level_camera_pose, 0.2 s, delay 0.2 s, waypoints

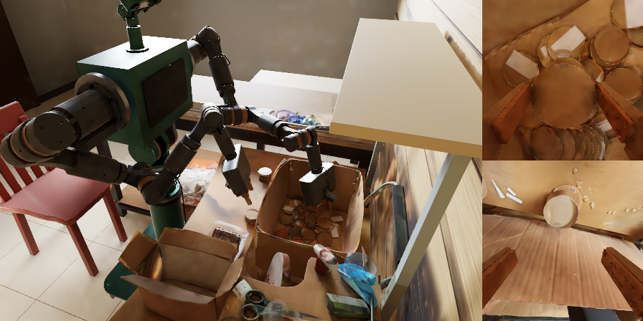R 27 656 772, 37 93 -5, 9 2 100, 63. L 285 757 807, 25 94 -22, -71 3 -71, 49. Camera 826, 0 56 83, 100 0 0
R507664443537593495509502600063 L571689452525594478429503429049

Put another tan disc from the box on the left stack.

R507664443537593496508501600063 L561663456524595478428502430044
